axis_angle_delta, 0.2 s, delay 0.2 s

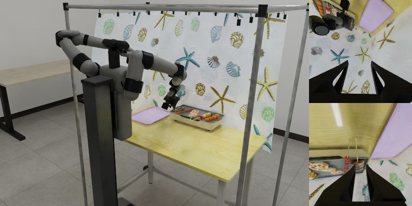R 532 3 127, 39 18 -90, -12 98 15, 27. L 308 112 465, 75 13 -65, -35 91 -23, 60. Camera -1026 -1118 858, 72 60 -34, 64 -77 0

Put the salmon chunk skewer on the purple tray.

right position: -0.3 -0.5 -3.1; rotation: -0.05 -0.15 -0.99 1.9; gripper: 2.4
left position: 0.0 0.0 0.0; rotation: 0.23 -0.96 0.13 0.1; gripper: 6.0
